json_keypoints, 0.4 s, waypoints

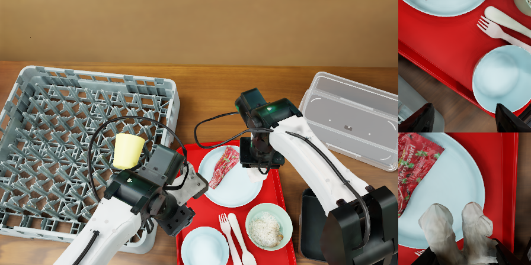R 360 -91 124, 0 -2 -100, -4 -100 2, 39. L 222 99 154, 5 -29 -96, -71 -68 17, 52. Camera 65 38 891, 45 3 -89, 2 -100 -2
{"right": {"points": [359.6, -88.1, 243.9, 360.9, -61.4, 123.3, 358.3, -120.4, 124.7]}, "left": {"points": [216.3, 134.2, 269.1, 196.5, 74.7, 160.7, 247.5, 123.6, 148.3]}}

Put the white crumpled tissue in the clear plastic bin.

{"right": {"points": [423.6, -196.3, 268.8, 451.1, -175.9, 150.8, 444.1, -227.7, 151.8]}, "left": {"points": [199.7, 124.8, 207.9, 177.6, 65.7, 100.8, 225.8, 107.3, 87.6]}}
